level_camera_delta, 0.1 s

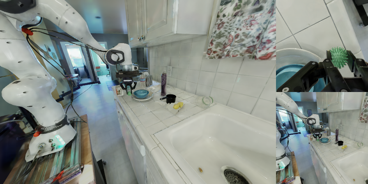R -87 269 643, 1 100 0, -100 1 1, 31. Camera 585, -3 38 92, 100 7 0

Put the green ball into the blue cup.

R493497536500501502469
